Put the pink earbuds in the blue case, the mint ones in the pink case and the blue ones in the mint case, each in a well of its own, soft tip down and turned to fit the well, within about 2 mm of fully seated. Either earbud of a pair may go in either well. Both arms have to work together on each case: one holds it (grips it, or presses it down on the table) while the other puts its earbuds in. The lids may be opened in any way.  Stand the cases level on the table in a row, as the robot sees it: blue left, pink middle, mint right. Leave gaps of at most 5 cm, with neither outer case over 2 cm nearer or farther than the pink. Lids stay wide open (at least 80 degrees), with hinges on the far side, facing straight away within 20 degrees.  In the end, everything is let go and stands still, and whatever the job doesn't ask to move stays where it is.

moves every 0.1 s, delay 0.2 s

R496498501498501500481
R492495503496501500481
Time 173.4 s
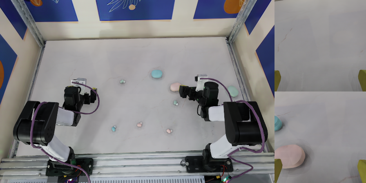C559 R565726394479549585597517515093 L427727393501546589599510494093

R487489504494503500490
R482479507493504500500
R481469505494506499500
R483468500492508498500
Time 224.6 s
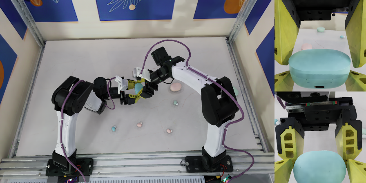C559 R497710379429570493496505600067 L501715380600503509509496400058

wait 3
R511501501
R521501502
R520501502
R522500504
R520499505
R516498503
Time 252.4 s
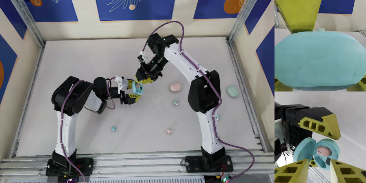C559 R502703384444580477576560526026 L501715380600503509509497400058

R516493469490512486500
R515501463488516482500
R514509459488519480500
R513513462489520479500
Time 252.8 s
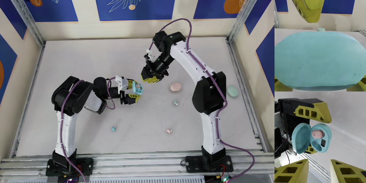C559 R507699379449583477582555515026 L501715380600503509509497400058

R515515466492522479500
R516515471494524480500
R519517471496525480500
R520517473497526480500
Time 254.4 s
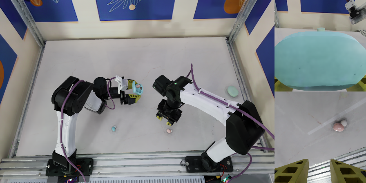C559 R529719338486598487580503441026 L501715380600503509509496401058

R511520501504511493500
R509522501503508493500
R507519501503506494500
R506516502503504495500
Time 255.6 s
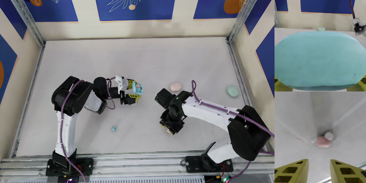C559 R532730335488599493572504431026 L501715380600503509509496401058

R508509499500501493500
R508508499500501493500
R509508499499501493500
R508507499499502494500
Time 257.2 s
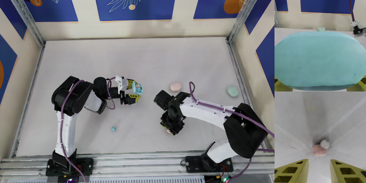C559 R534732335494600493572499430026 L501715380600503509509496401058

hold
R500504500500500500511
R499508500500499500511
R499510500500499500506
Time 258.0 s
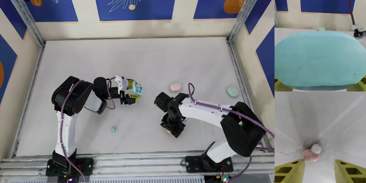C559 R535735334497599490572495430036 L501715380600503509509496401058

R494509505503498503500
R493506507503498503500
R492503507503498504500
R493501507503498503500
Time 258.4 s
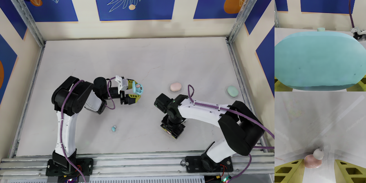C559 R536738333497599490572495430036 L501715380600503509509496401058

R493500507503498504500
R493500507503498503500
R493500506503498503500
R494500505503498503500
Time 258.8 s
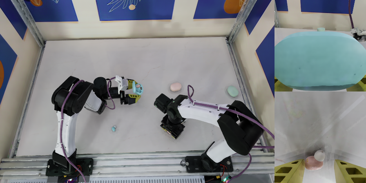C559 R535738334497599490572496430036 L501715380600503509509496401058

R496500504502498502500
R497500502
hold
hold
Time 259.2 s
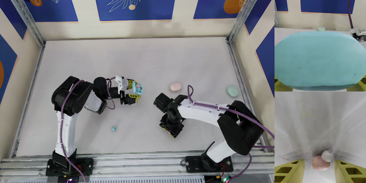C559 R534738335495600492573499432036 L501715380600503509509496401058

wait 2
R500500499500500500495
R500500500500500500495
R500500500500500500495
R501500500500500500495
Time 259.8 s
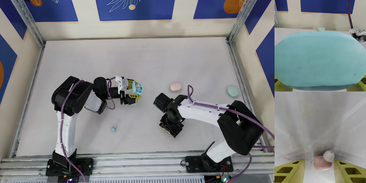C559 R534738335494600493573499432032 L501715380600503509509496401058

R500500500500500500495
R500500499500500500495
R500500500500500500495
R501500500500500500495
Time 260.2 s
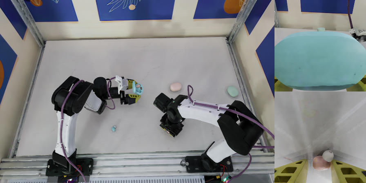C559 R534738335494600493573499432026 L501715380600503509509496401058

R501500500500500500495
R500500500500500500495
R500500500500500500495
R500500500500500500495
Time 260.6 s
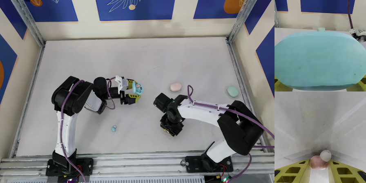C559 R534738335494600493573499432020 L501715380600503509509496401058

R500500500500500500495
R500500500500500500495
R500500500500500500508
hold
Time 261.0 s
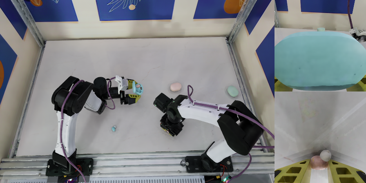C559 R534738335494600493573499432020 L501715380600503509509496401058

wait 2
R500488500
R501476500
R504468506500498500500
R506463513500495501500
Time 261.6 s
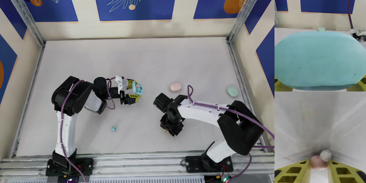C559 R534738335495600492573498432020 L501715380600503509509496401058

R514470523500489500500
R523480530499484499500
R522487524499484499500
R521492525498482498500
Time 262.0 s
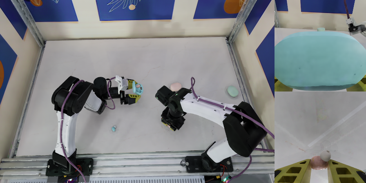C559 R536729342493600494578501437020 L501715380600503509509496401058

R520493525498481498500
R516493522499484498500
R514498519500487499500
R512504513499488499500
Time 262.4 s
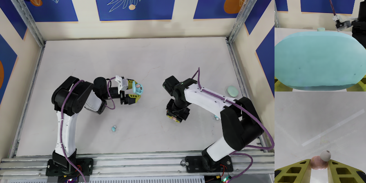C559 R542729350494600492586501449020 L501715380600503509509496401058

R509503511499492499500
R506506510500496499500
R501506509502498500500
R500509509
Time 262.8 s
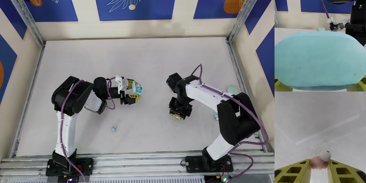C559 R544731351496599489590499457020 L501715380600503509509496401058

R501508507
R502509505
R503509504
R503510504
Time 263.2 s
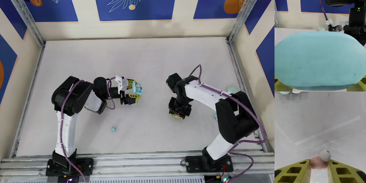C559 R544733353495599490591500459020 L501715380600503509509496401058

R503510504
R503511504
R503508505
R503506504
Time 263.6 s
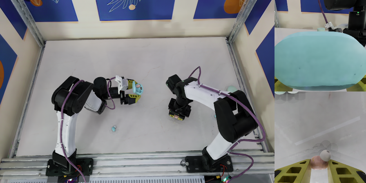C559 R544735353495599490591500459020 L501715380600503509509496401058

R503503504
R503503504
R503502503
R504502503
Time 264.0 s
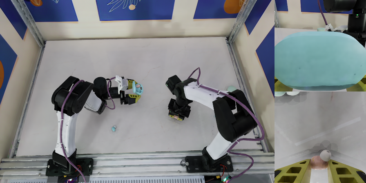C559 R544736353495599491591501459020 L501715380600503509509496401058

R503502502
R502501502
hold
hold
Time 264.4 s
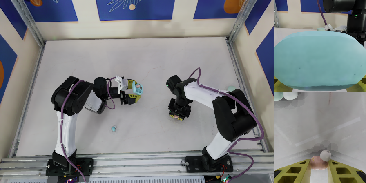C559 R544737353496600491591500458020 L501715380600503509509496401058

hold
hold
R500500500500500500518
R500500500500500500518
R500500500500500500510
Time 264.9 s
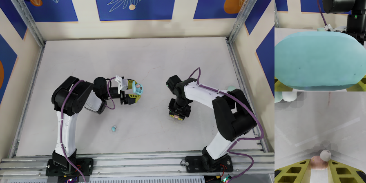C559 R545737353496600491591500458027 L501715380600503509509496401058

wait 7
R500489501
R501477501
R500471501503500498500
R500467501507500497500
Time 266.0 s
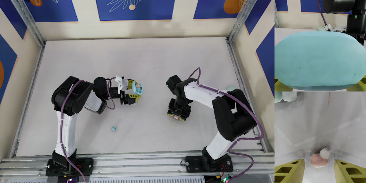C559 R545737353496599490591499458036 L501715380600503509509496401058

R499470497513500494500 L506498486500505500490
R499473495517500492500 L512497472501511499490
R499481494514501494500 L512496472501511499490
R503488493515503492500 L515495463501514499490
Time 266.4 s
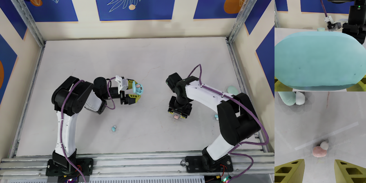C559 R544729355500600501592500460036 L502715379600503507508496400058

R503492496518504491500 L515493458502516499490
R500492498517503494500 L511492464502514499490
R498490502520503494500 L511490464503514498490
R498489505524504494500 L510490464503514498490
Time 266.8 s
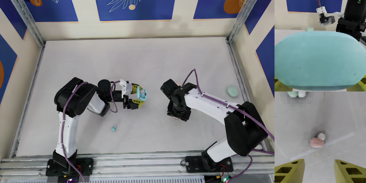C559 R544728350510599513592496462036 L507715369600503495495495400058

R497489503527503492500 L507492470502511498490
R497488503529504493500 L504493478501508498490
R498486505530505493500 L499493488501505499490
R499486506531505493500 L498495491501503499490
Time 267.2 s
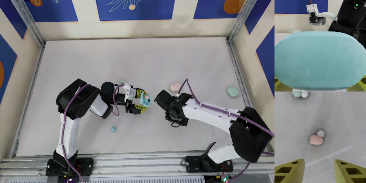C559 R544728349519593532593494463036 L510714362599502486486497401058

R499485506532505494500 L498496492500503499490
R500485506532505494500 L498496492
R501488506531505493500 L499496493
R501491506531505493500 L499497495
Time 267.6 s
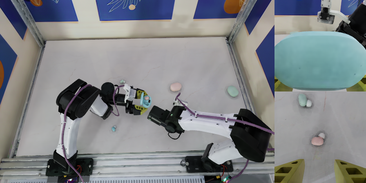C559 R543727348527580554593494463036 L510713361599501484484498401058

R503496508527504494500 L500498497
R504499510524504497500
R504500512518503500500
R501500511513502502500
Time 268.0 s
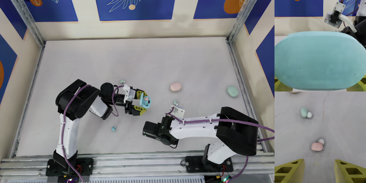C559 R544728348535563569591493460036 L510712360599500483483498401058

R499500510509500503500
R499501509507500502500
R501501508506500501500
R502501508505500499500
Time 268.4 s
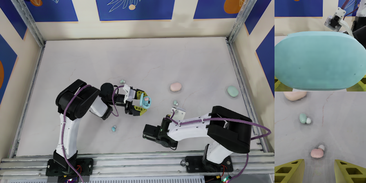C559 R544730350535558573591498458036 L510712360598500483483498402058

R502502508504499499500
R502501506503499499500
R501498505503499499500
R500496504503499498500
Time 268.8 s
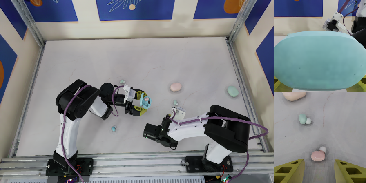C559 R544732352535558574591499458036 L510712360598500483483498402058

R501496503503499498500
R501496503503499498500
R501495503503499498500
R502496502503500498500
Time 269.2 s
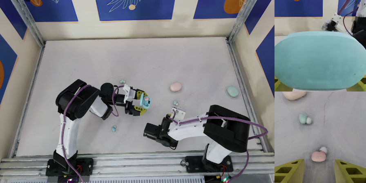C559 R544733352534557574591499458036 L510712360598500483483498402058

R502497501
R502498500
hold
hold
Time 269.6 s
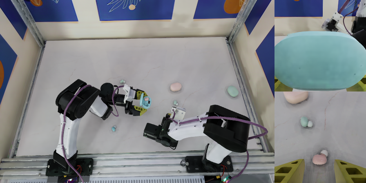C559 R544731353535555576591499459036 L510712360598500483483498402058

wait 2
R502505501499500500500
R503509503
R502509504
R498508505500498501500
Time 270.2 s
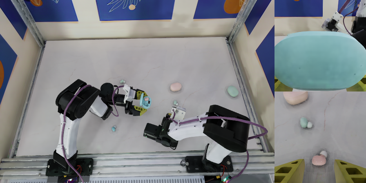C559 R545732353536555576591498458036 L510712360598500483483498402058

R495507506500497502500
R495508507500497502500
R495507507500498502500
R495507507500498503500
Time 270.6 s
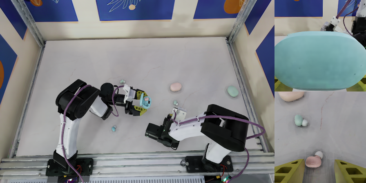C559 R547735353536555576591497459036 L510712360598500483483498402058

R494506506501498503500
R495505505500498502500
R493503504
R494501504
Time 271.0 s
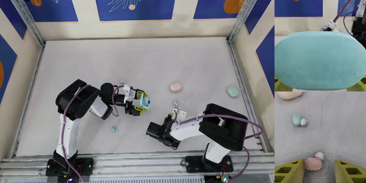C559 R547737354535555576591497460036 L510712360598500483483498402058

R495501503
R495501503
R495501503
R496501502
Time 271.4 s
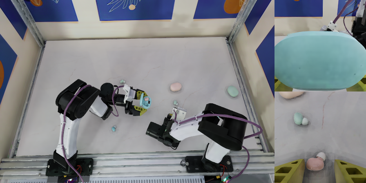C559 R547737355535555576592497460036 L510712360598500483483498402058

R497501501
R498501500
hold
hold
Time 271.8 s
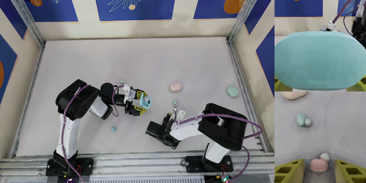C559 R546737355534555577592499461036 L510712360598500483483498402058

R500501499500500501495
R500501499500500501495
R500501499500500501495
R500500499500500501495
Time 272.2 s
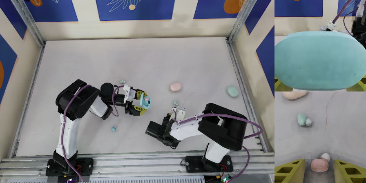C559 R546737355533555577592499461033 L510712360598500483483498402058

R500500500500500500495
R500500500500500500495
R500500500500500500495
R500500500500500500495
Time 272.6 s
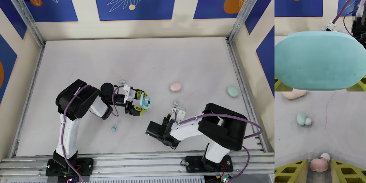C559 R546737355533555577592499461026 L510712360598500483483498402058

R500500500500500500495
R500500500500500500495
R500500500500500500495
R499500500500500500495
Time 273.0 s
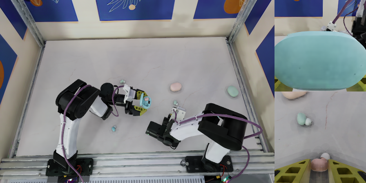C559 R546737355533555577592499461020 L510712360598500483483498402058

R500500500500500500495
R500500500500500500495
R500500500500500500508
hold
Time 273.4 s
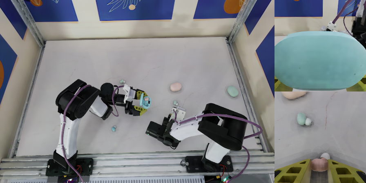C559 R546737355533555577592499461020 L510712360598500483483498402058

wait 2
R500490500
R499479500
R497469500497499502500
R494461501496498505500
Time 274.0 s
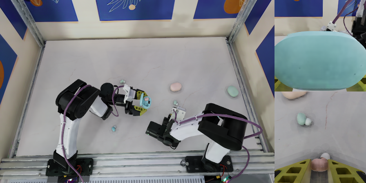C559 R546736355534555576592498461020 L510712360598500483483498402058

R489463501491495509500
R489469499485492510500
R487475497481489511500
R483478496480487512500
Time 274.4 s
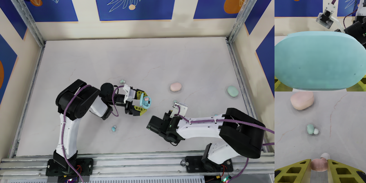C559 R543726356525562574592507463020 L510712360598500483483498402058

R480480495479485513500
R478480495479484514500
R477478495480484516500
R475476494480484518500
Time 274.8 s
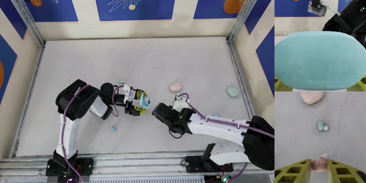C559 R540720356510577563594514469020 L510712360598500483483498402058

R474475493480484519500
R473473493481483519500
R472472492481483520500
R472472491481483521500
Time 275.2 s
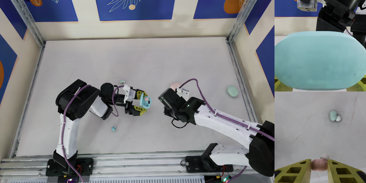C559 R535715356491588546594523474020 L510712360598500483483498402058

R472474491481483521500
R472475490480483521500
R471473490481483521500
R471471490481483522500
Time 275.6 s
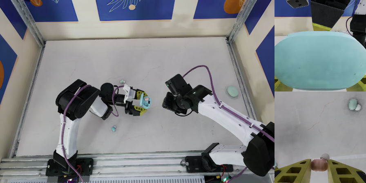C559 R530709356471592527591535478020 L510712360598500483483498402058

R472469489482483523500
R473468489481484523500
R473468488481484523500
R473467488481484524500
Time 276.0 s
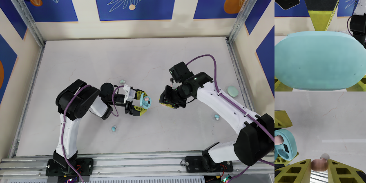C559 R525704357454588506586547480020 L510712360598500483483498402058

R474469488483486523500
R475471488484487521500
R475479490488490517500
R476485493491493514500
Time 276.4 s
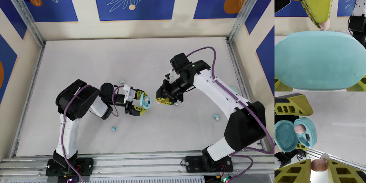C559 R519699356440579486580557480020 L510712360598500483483498402058

R479490494494495512500
R481490497496496510500
R482491498498496509500
R482492499500497508500
